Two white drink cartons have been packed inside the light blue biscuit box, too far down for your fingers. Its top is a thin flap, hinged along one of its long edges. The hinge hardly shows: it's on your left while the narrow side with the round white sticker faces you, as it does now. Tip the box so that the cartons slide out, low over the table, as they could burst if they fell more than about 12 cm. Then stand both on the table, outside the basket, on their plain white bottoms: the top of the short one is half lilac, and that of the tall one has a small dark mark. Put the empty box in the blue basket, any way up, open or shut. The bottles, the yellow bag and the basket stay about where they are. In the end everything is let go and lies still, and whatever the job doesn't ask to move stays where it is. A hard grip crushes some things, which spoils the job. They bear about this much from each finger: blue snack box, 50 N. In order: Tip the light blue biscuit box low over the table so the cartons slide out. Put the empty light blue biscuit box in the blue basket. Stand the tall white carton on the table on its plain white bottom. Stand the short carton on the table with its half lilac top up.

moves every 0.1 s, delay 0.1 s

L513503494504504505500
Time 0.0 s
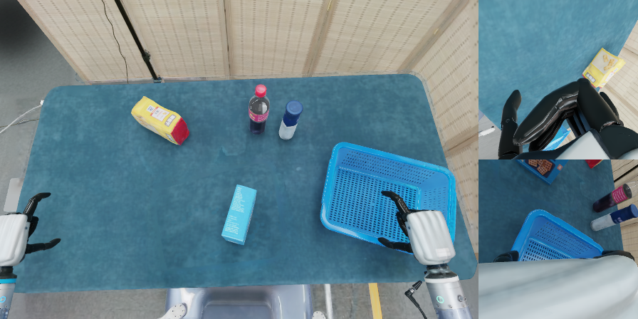C570 R582667276439569539495448585105e611601200 L383669272542576549490450586104e375599193

L527505488508508510500
L525505489506506507500
L523504490506506507500
L528504488508508510500
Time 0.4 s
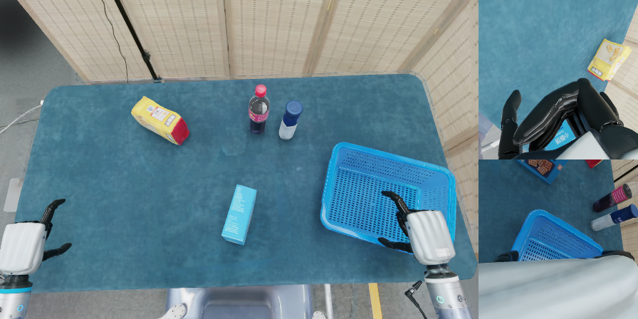C570 R582667276439569539495448585105e611601200 L391670269537577552504443582104e375605192

L525505489506507506500
L524504490506507507500
L528505489508508511500
L524505491506506506500
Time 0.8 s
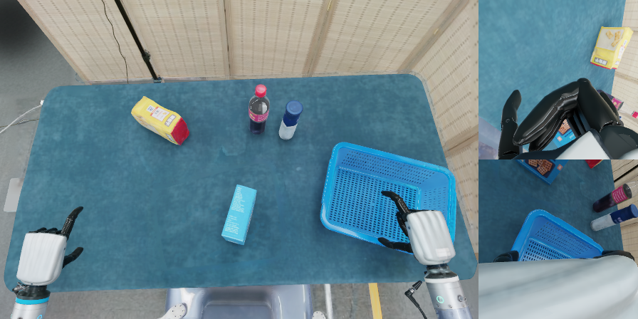C570 R582667276439569539495448585105e611601200 L403672264531577556524436574104e378613190

L523505492506506507500
L529505491508508511500
L525504492505507507500
L523504493506507507500
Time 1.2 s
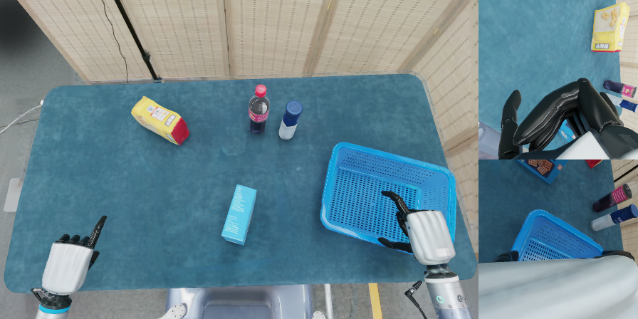C570 R582667276439569539495448585105e611601200 L414674261527575560537434566104e380621190

L529505492509508511500
L525504493506507507500
L524504494506507506500
L529505493508509511500
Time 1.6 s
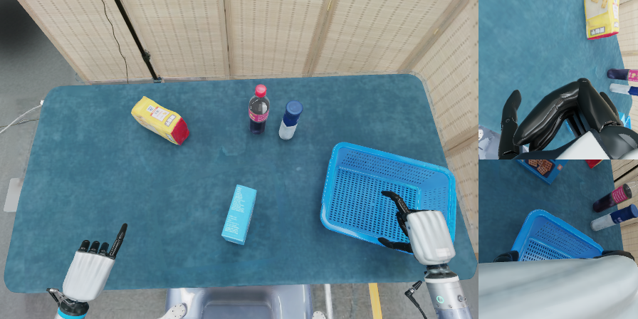C570 R582667276439569539495448585105e611601200 L422676259522572565552435555104e383626191

L525504494505507507500
L524504495506507507500
L530506494509509511500
L525505495505507507500
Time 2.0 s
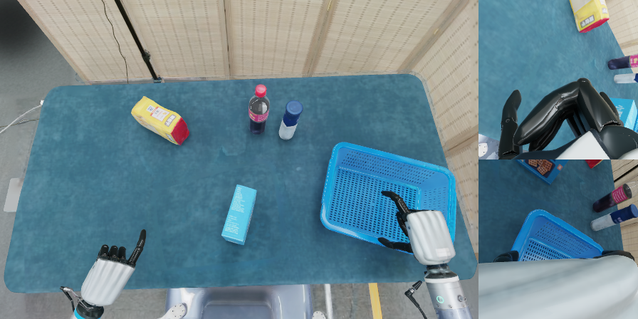C570 R582667276439569539495448585105e611601200 L434678257520568570567438541104e386630193

L524505496505507507500
L530505495508509511500
L524505495505507507500
L523505496505507507500
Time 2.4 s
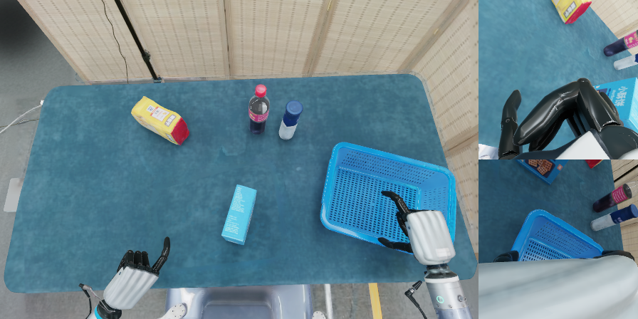C570 R582667276439569539495448585105e611601200 L444680256519565573577444530104e388633196

L530506496509508511500
L525504496506507507500
L524505497505507508500
L530506498508509512500
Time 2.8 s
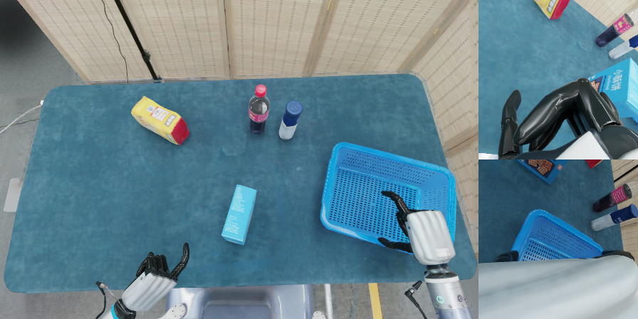C570 R582667276439569539495448585105e611601200 L453682255516560578587454517104e390635199

L524504497505507507500
L524504498505507507500
L531505498508508511500
L524504498506507507500
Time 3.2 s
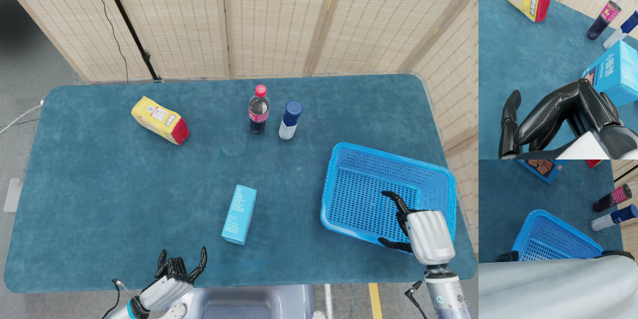C570 R582667276439569539495448585105e611601200 L465684255517555582594466503104e392636204

L523504499506507507500
L530505500508508511500
L524503499505507507500
L521503500505506507500
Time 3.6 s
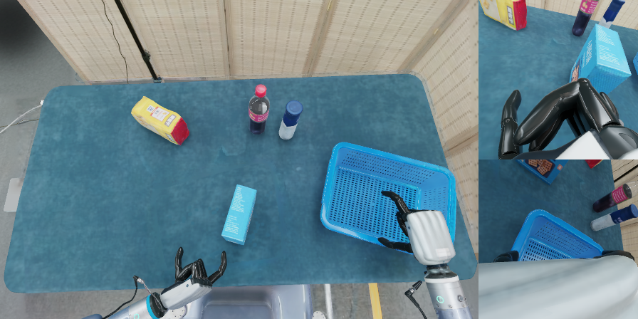C570 R582667276439569539495448585105e611601200 L475685255519550584597477492104e394636209

L523504502507506509500
L523504501506507508500
L513502501503504504500
L511502501502503503500
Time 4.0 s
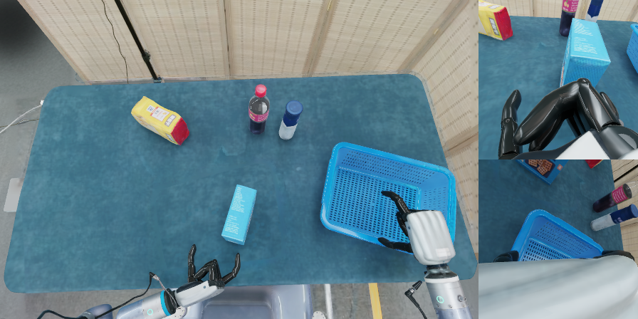C570 R582667276439569539495448585105e611601200 L482687256520546586598489483104e396635213

L513501501503503504500
L513501501503503504500
L510501501503503503500
L508501501502502503500
